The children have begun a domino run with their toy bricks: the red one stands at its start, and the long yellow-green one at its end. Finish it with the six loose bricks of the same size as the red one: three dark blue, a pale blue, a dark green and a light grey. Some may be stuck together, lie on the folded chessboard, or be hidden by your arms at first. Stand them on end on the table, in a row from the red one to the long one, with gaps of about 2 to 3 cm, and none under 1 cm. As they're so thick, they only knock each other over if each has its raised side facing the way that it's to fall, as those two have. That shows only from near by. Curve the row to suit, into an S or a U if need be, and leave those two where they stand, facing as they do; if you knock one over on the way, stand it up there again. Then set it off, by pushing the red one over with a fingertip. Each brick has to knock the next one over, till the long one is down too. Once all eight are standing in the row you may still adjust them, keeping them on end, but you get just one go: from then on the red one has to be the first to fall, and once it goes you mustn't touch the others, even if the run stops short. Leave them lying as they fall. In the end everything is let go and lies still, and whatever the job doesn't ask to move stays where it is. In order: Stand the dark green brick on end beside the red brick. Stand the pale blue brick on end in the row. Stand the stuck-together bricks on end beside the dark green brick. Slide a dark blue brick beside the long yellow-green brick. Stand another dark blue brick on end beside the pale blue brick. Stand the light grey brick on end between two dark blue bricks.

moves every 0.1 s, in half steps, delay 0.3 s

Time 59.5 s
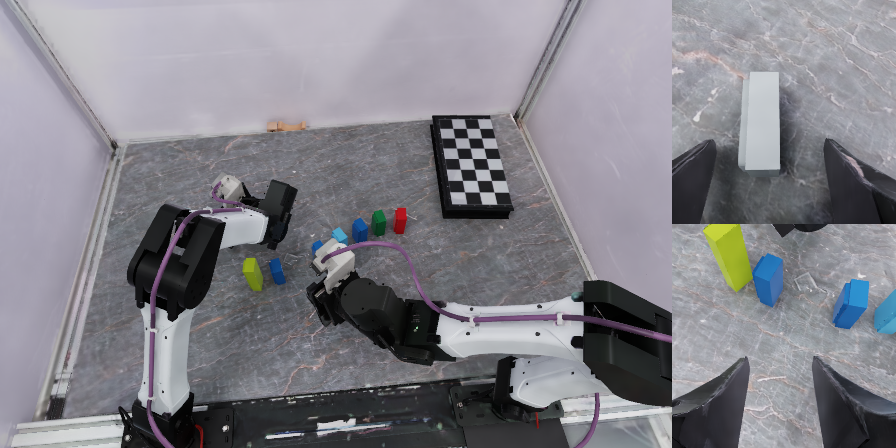C558 R487679325434538565570502571048 L426706382416526548549499587069

R509496493 L503494503
R507492492 L503494503
R505492493 L503494503
R504490495 L503494503
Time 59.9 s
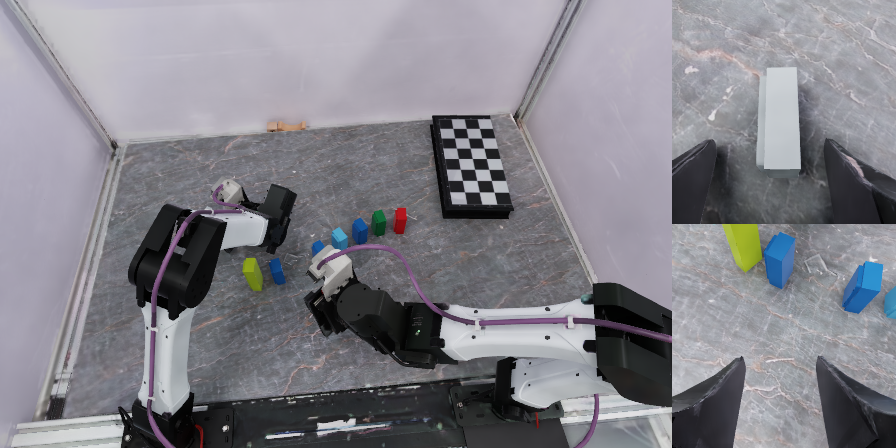C558 R488680323435542563570501572049 L426706381415525547549501587069

R503490499 L503494503
R504494501 L503494503
L503494503
L503494503
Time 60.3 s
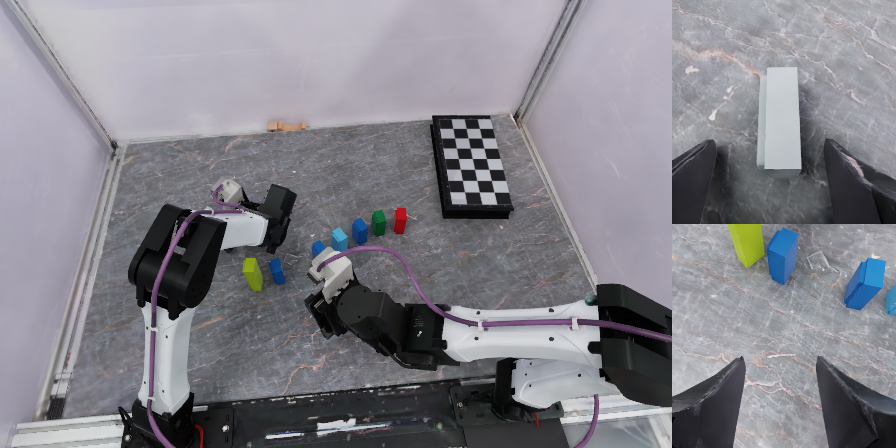C558 R488680322434542562569501572049 L426706381415525547549501587069

L503496503
L503496503
L503496503
L503496503
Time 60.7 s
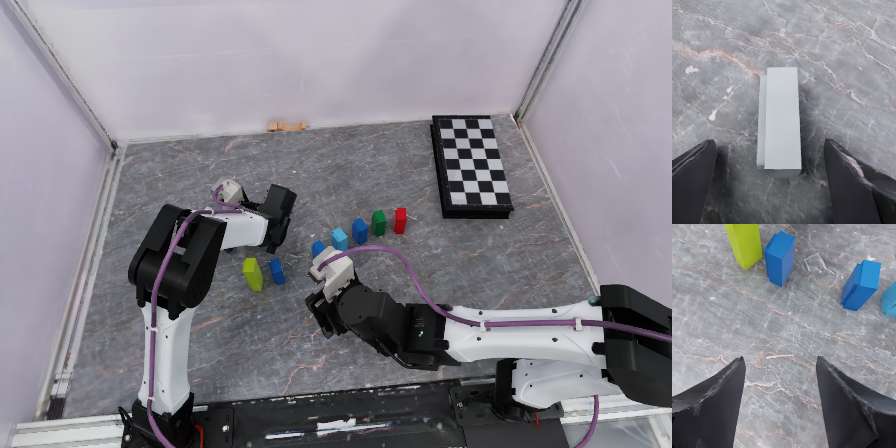C558 R489679322435542563570500572049 L426706381415525547549501587069

L503496503
L503496503
L503496503
L501496503
L503496503
L503496503
L501496503
L501498503
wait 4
L502502501500500500460
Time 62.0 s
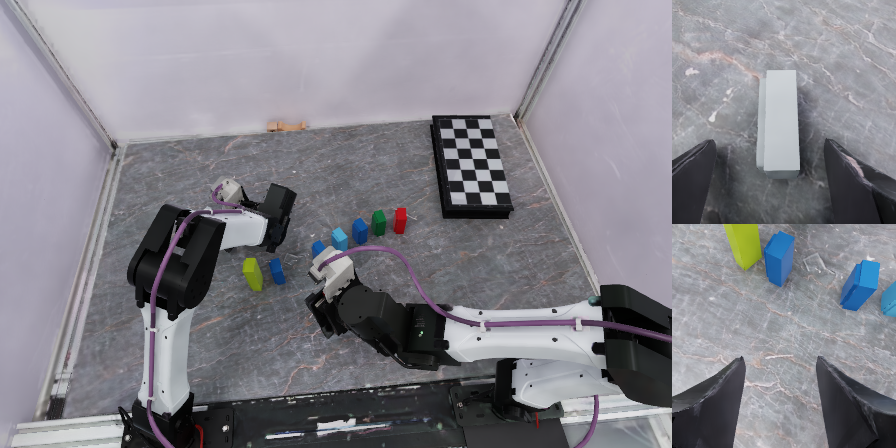C558 R489679322435542563570500572049 L426706382415525547549500587069

L502502501498500499460
L504484499497500497460
L507466498493502495481
L540462478474512472486
L571462455456522451490
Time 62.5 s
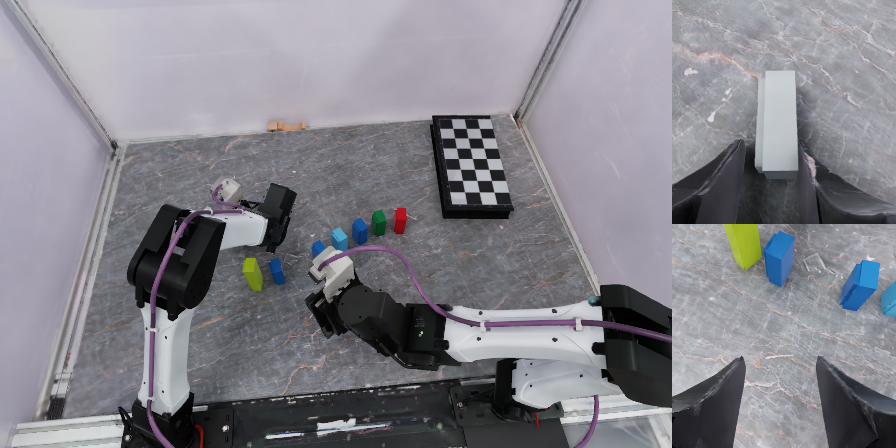C558 R489679322435542563570500572049 L426705382415526547549501587025

L601466442445530434490
L619476434439534426490
L625490427432536427490
L623502420430536429490
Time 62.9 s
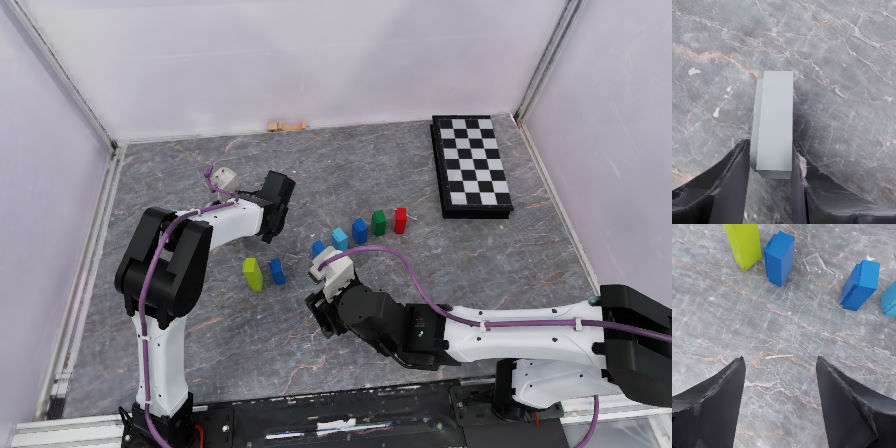C558 R489679322435542563570500572049 L432697380425544549555501584023

L617504414424538433490
L615500407423540435490
L611496408420540438490
L608502404419542440490
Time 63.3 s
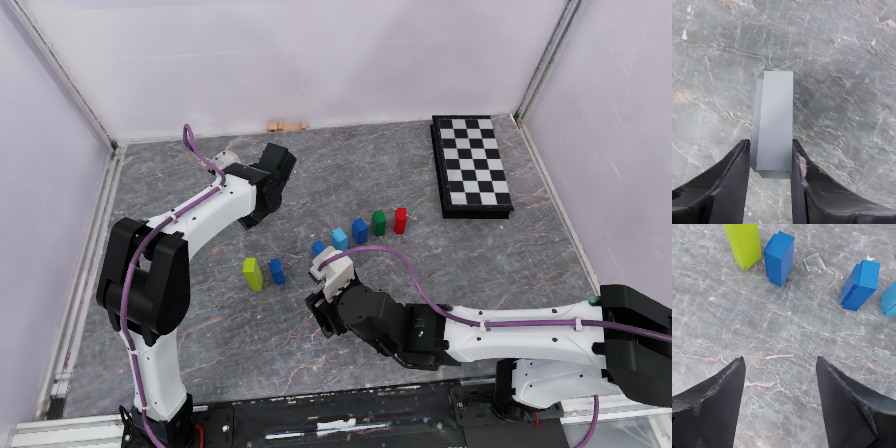C558 R489679322435542563570500572049 L450691374459581542569498572023

L598520401415542445490
L588534393412542450490
L574542397416538456490
L564544404421536460490
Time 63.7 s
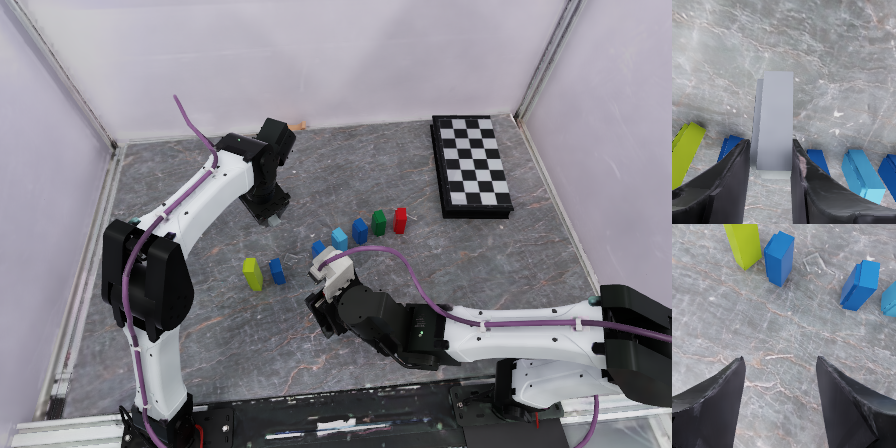C558 R489679322435542563570500572049 L464685368488596526580494560023

L545554414433528468490
L532562427443522476490
L515560444460512488490
L504558459470506494490
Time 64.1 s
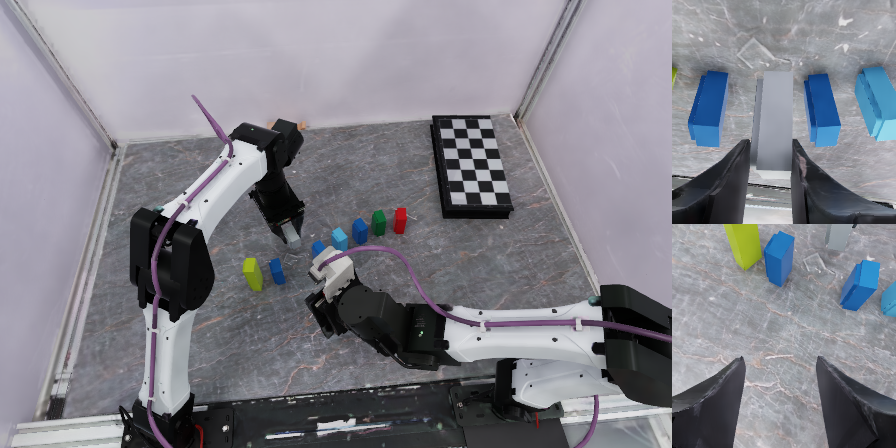C558 R489679322435542563570500572049 L474690358507600496588495547023

L499548466477502498490
L499540472479500499490
L502532477482500498490
L501530479484500498490
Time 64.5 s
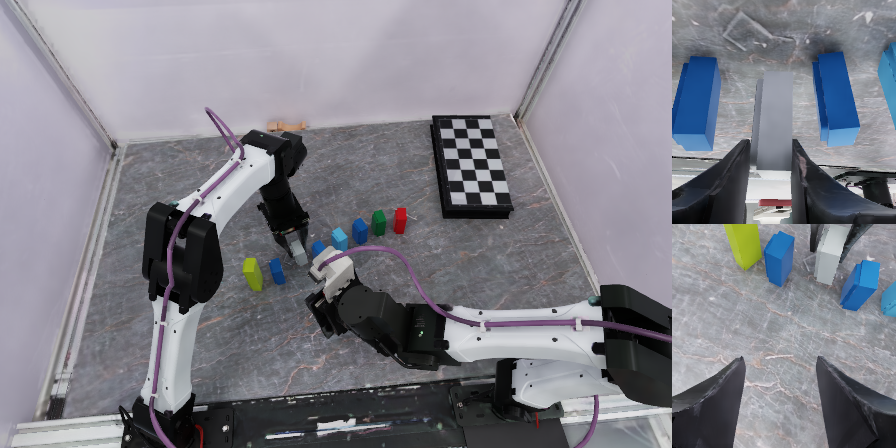C558 R489679322435542563570500572049 L476695354511598485590497543023

L501530479484500498490
L501530479484500498490
L501528479484500498490
L500522483487500500490
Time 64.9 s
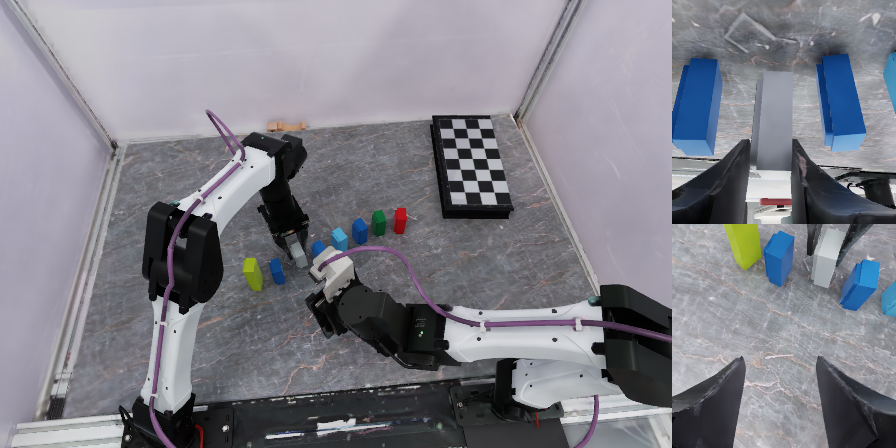C558 R489679322435542563570500572049 L476695354511598485590497543023

L500508489492500499490
L498498495
L496494499
L496494499
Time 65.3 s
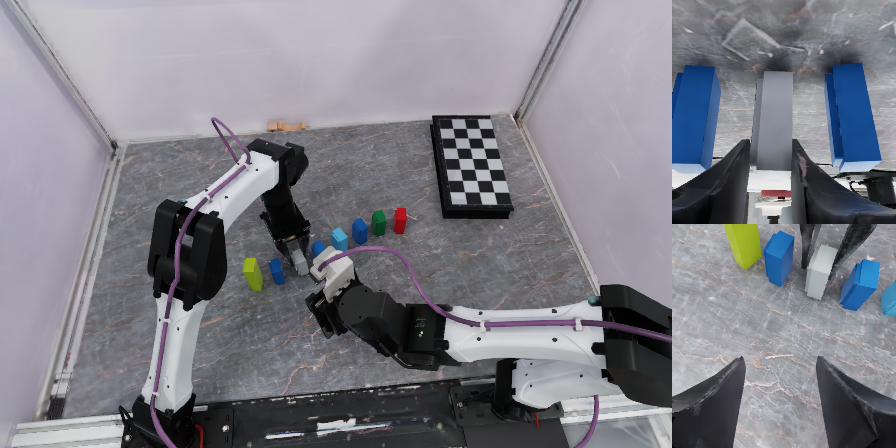C558 R489679322435542563570500572050 L476700351512597478590499543023

L498496499
L500496500
hold
L501496503
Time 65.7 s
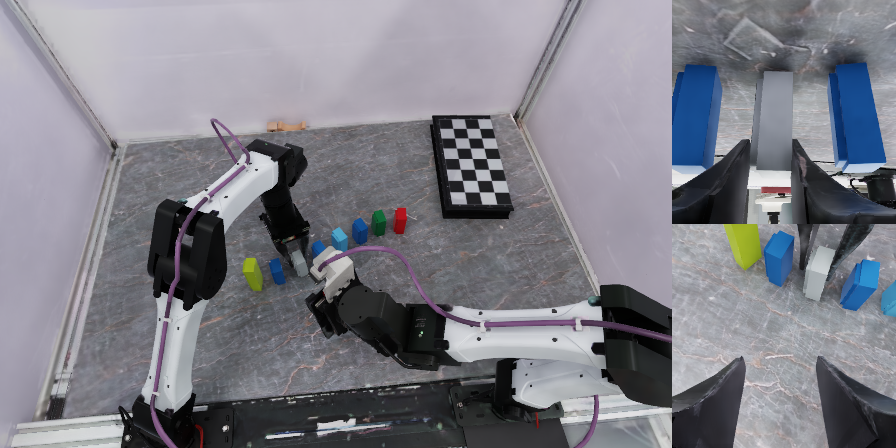C558 R489679322435542563570500572050 L476700351512597477590499543023

L501498503
L501498504
L501498504
L501498504
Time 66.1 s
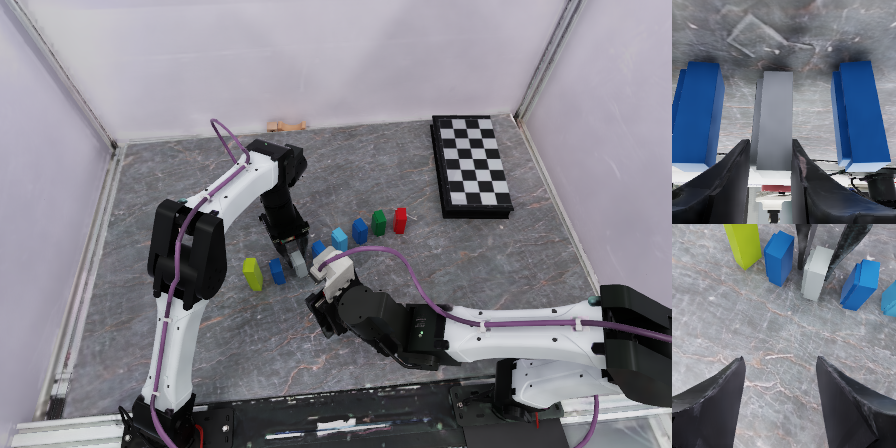C558 R489679322435542563570500572050 L476699351512596476590500543023

L501498504
L501498504
L501498504
L501498503
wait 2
R507504505498492499460 L502500507501500504490
R514508509498484499460 L502502511502500507490
R535514516498464495462 L500508506499500508490
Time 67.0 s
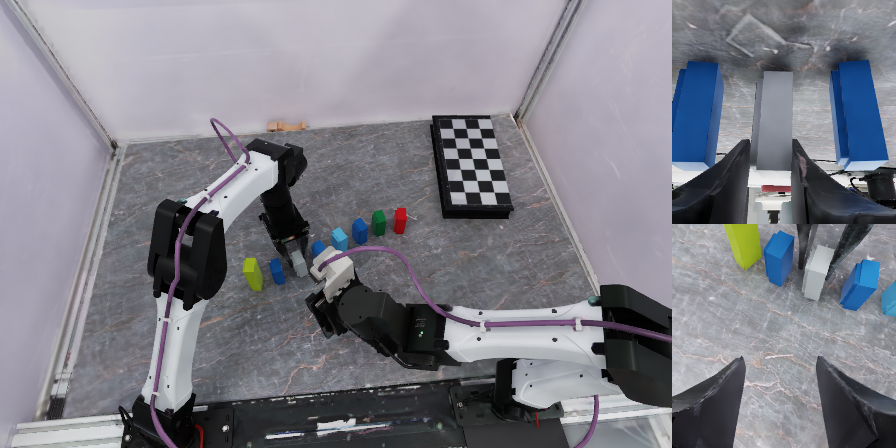C558 R489679322435542563570501572044 L476699351512597477590499543023

R550514526500448494488 L496520492495500509490
R569512539502442494500 L495520483493500508490
R577514542504438495500 L497518484494500506490
R581516546506438494500 L497516484494500506490
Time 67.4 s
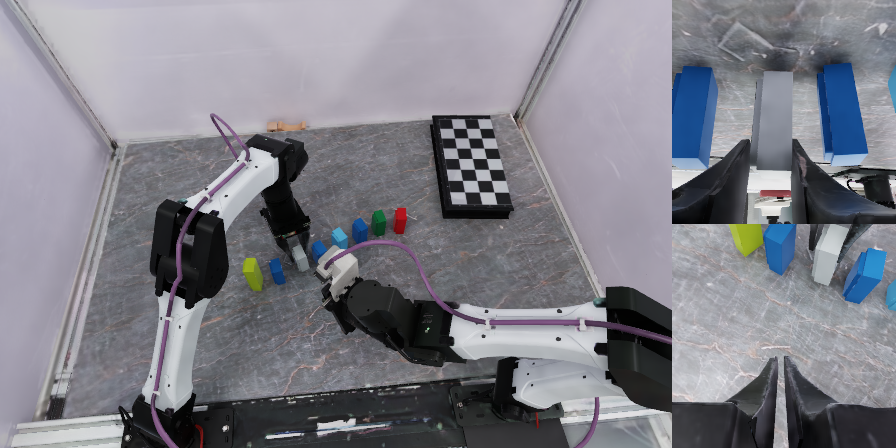C558 R496683326429545554562502579000 L476699353511597479590499543023

R581518546506436494500 L497516484494500506490
R588528544505436491500 L497516484494500506515
R595538542501434490500 L497516484494500506515
R598540552499434491500 L496514486494500506513
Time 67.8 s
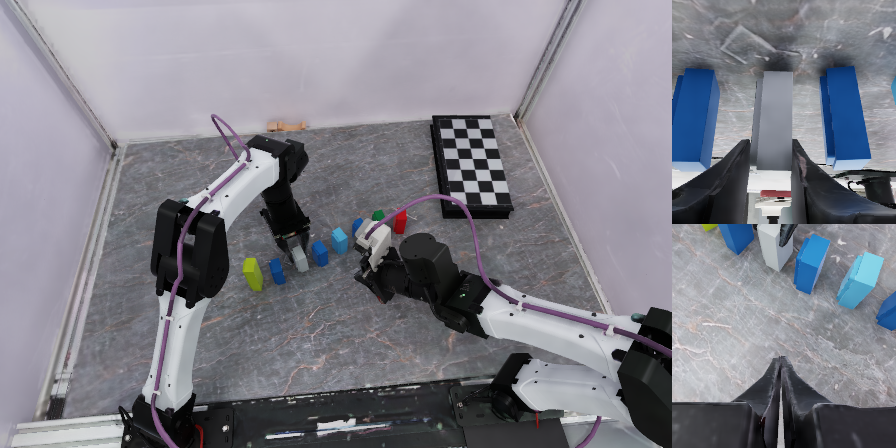C558 R510684338423546545550500586000 L476699353511597479590499543023

R596530564499436496500 L497512490494498504500
R584522568500438500500 L498508493
R572520566497442501500 L500504494
R549518560497448503500 L501484498
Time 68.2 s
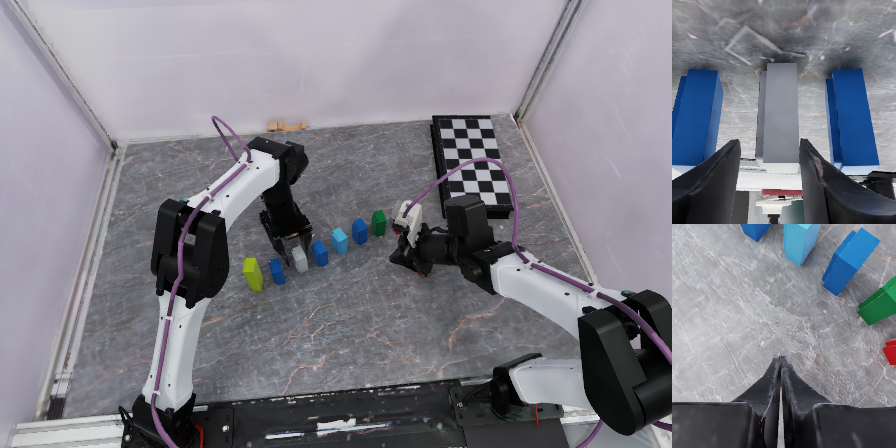C558 R531692355420553527531499595000 L475700352510597477590501543037

R533514556495454507500 L501466503
R514508543495464509500 L499456502
R504504535492472510500 L501448504502500501500
R498500516492480512500 L499450510504500501500
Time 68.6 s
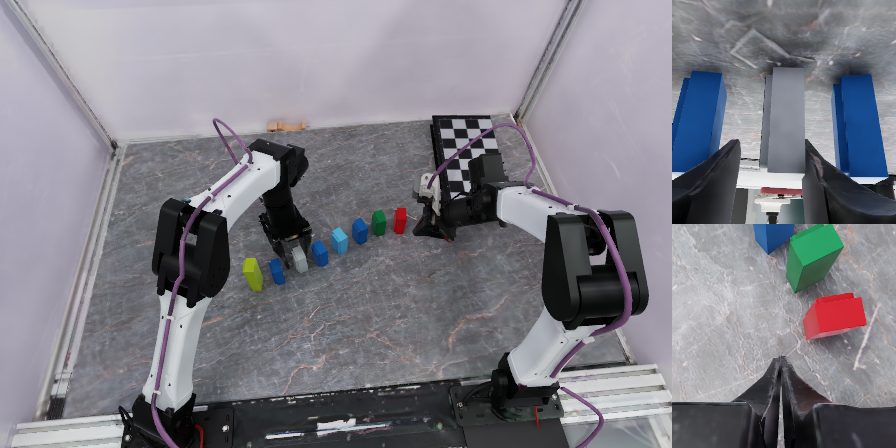C558 R541697372418557511511497599000 L475700351509596474590504544037

R497500509490488511500 L499452515506498502500
R498498495490492511500 L497460527521490505500
R498492489488496511500 L495468532533484509500
R498488487490498511500 L491470531547476517500
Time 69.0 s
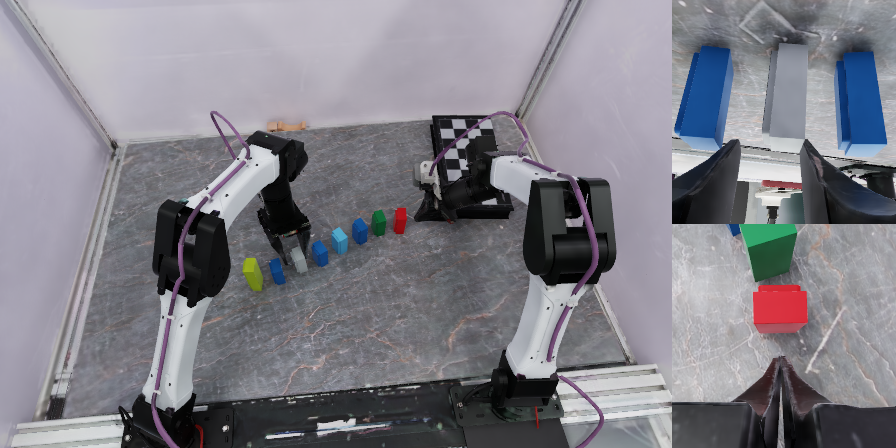C558 R541699378418557504502496600000 L475694352508597475590504544037

R498486489490498511500 L487464536562470522500
R497488490492498512500 L482460532570466529500
R497486490492498512500 L480458533578462532500
R499490491492500510500 L475456529577464535500
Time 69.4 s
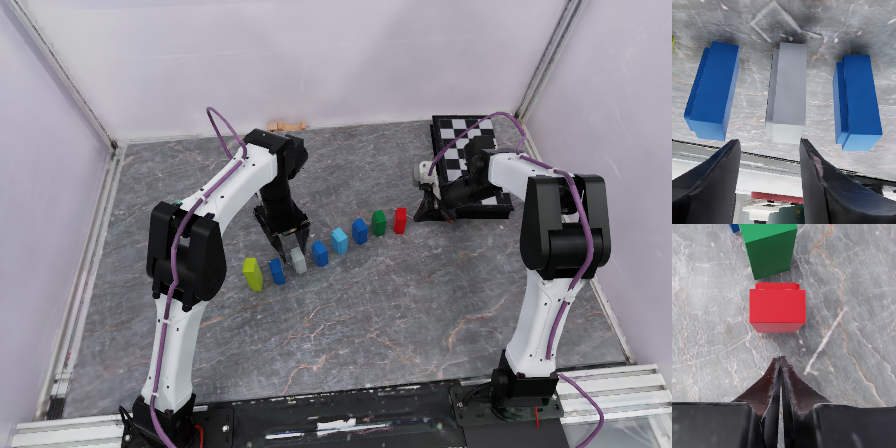C558 R541700378418557502501497600000 L472693351499599488585507553037

R498494489491500507500 L471456524573464538500
R498498489494500504500 L470442530563478533506
R498500493 L467428533554490527506
L460416558532524507506
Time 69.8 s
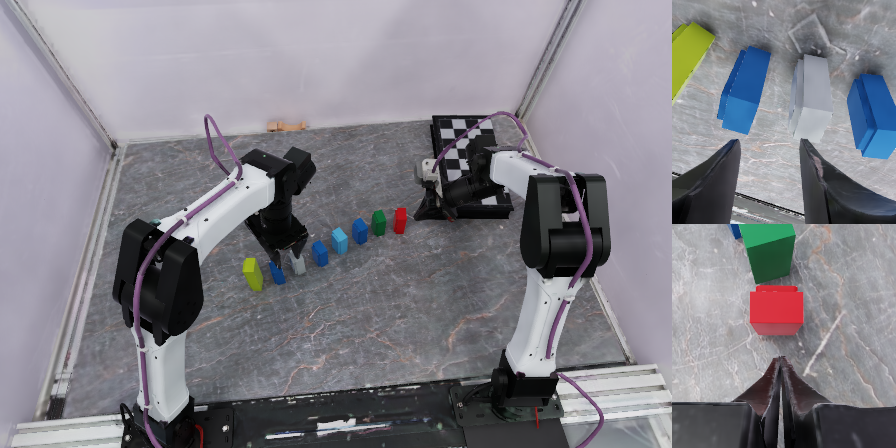C558 R541699378416554501501499600000 L469691348481598510577508563037

L454410577512554489500
L443422607500576483505
L442432630498590480500
L451468616496586486505
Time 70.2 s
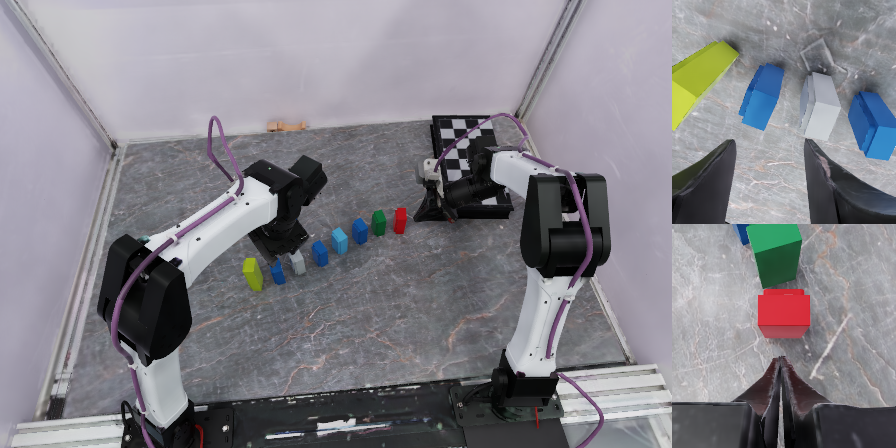C558 R541698377415553500500500600000 L466685350473594524579507561044

L462498595494580494500
L476506568496558494500
L482498557502538494500
L490484541506524494500
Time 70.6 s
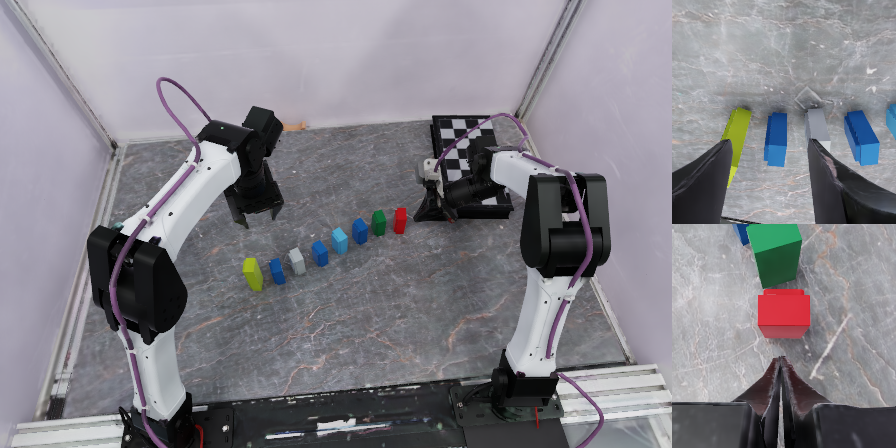C558 R541698377415553500500500600000 L456680368489596526594502533049

L495476532510514495500
L497474527510510495500
L500476525513508494500
L500476525511506493500
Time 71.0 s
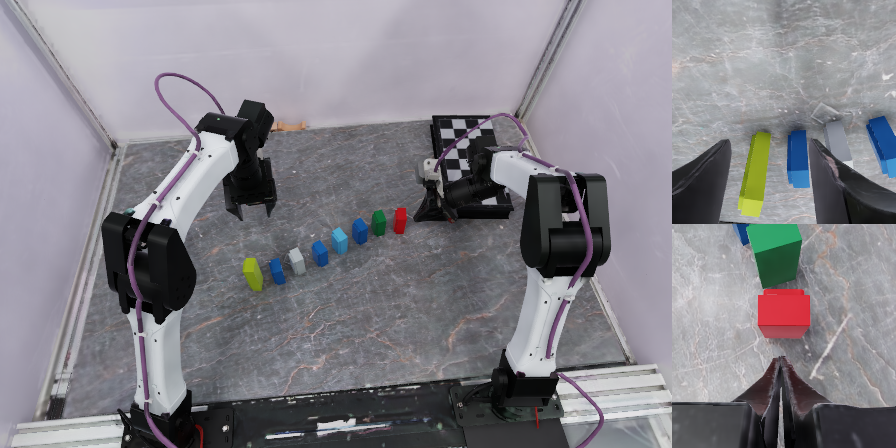C558 R541698377415553500500500600000 L453683372492597523598503519049

L500476525513504494500
L500476525513502494500
L499482521510502497500
L501488515508502496500
